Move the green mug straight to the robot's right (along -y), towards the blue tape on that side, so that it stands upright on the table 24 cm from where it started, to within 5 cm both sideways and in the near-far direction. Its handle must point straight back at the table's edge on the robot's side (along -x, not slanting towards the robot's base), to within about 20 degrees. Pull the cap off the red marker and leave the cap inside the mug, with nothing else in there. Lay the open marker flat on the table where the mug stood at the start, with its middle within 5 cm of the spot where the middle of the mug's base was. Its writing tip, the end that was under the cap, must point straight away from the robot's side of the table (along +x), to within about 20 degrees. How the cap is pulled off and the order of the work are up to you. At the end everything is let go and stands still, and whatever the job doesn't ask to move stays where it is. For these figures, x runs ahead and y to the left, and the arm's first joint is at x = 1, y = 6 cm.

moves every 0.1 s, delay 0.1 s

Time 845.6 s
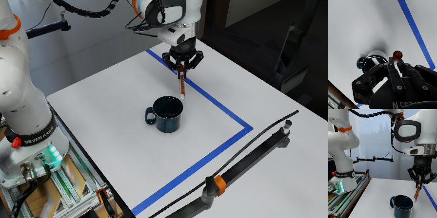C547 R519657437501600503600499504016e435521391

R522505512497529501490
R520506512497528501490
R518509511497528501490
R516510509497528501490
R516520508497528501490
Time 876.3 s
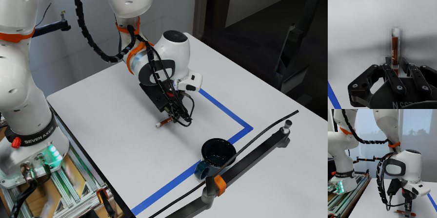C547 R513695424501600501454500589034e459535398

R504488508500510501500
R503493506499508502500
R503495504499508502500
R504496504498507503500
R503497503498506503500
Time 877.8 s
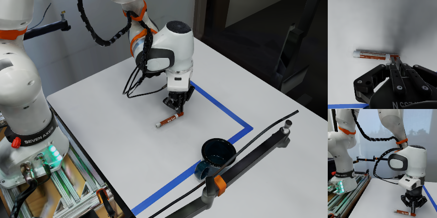C547 R517691428504600502579495561006e453534407

R495501500500506504500
R495502500499503504500
R495502500499501504500
R496502500499501504497
R497502500500500503497
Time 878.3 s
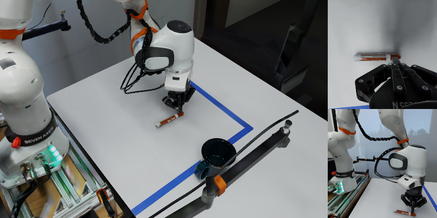C547 R517691428503600502584496554002e452534409

R499501500
hold
hold
hold
hold
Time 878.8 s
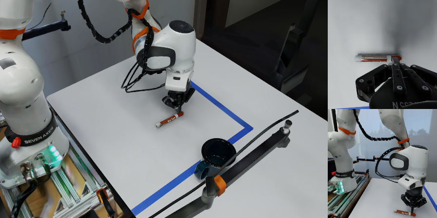C547 R516691428501600501584498554000e452534409

hold
hold
hold
hold
hold
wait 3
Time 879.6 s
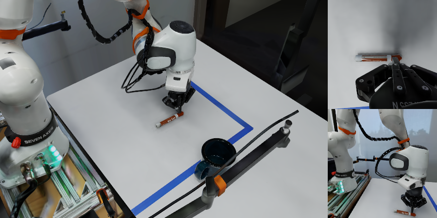C547 R516691428501600501584498554000e452534409

hold
hold
R499502499
R498505499
R498507499
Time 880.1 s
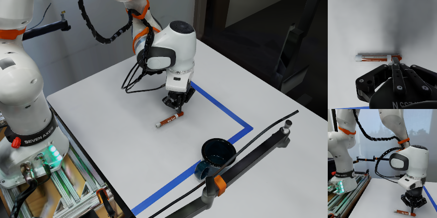C547 R516691428501600502584498555000e452534409

R498508499
R500507498
R501505499
R503503499
R503502500
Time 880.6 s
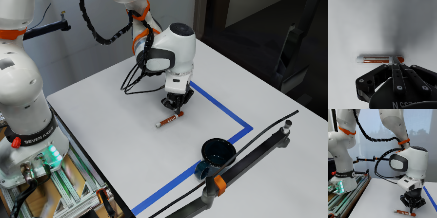C547 R515693428499600502584499555000e453535409

R503502500
R503502500
R503502499
R502502500
hold
hold
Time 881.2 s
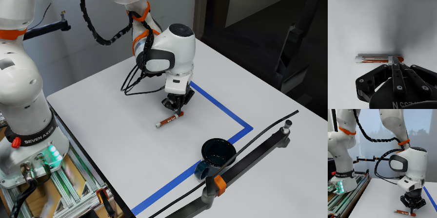C547 R516694428501600502584498554000e454535409

hold
R500502500
R500505500
R498510498498499501500
R496515497497499503500
R496515497497499503500
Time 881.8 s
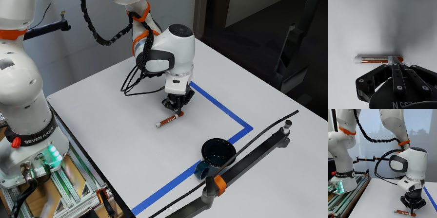C547 R516694428501600502584498554000e454535410

R493518495497499503500
R492521494496499504500
R490523493496499504500
R489524492496499504500
R487527491496499504500
R486529490495499505500
R485530489495499505500
R485530489495499505500
R485530489495499505500
R485530490495499505500
R485530490495499505500
R485530489495499505500
R485530489495499505500
R485530489495499505500
R485530490495499505500
R482534488494499506500
R480539487494499507500
R479542486493499507500
R477545485493499507500
R477545485493499507500
R477544485493499507500
R477544485493499507514
R477544485493499507506
R477543485493499507507
R476544484493499508500
R474544482492499508505e519525520
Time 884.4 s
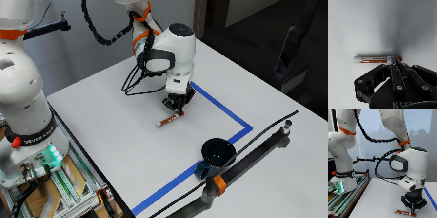C547 R517694428502600502584498555009e454536410

R474543483493499508500
R474544483493499508506
R473544482493499508500
R473544482493499508506
R473545482493499508500
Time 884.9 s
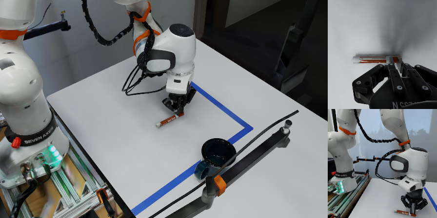C547 R517694429502600502584497555015e454536410

R473545482493499508505
R472545482493499508500
R472546482493499508506
R473544482493499508500
R473544482493499508507
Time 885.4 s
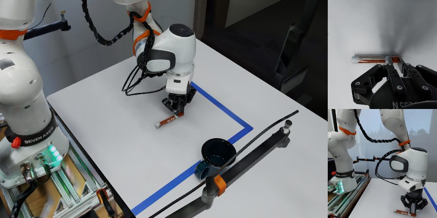C547 R517694428502600502584498555022e454536410

R474542483493499508500
R474543483493499508505
R475542483493499508500
R475543483493499508506
R475542484493499508500
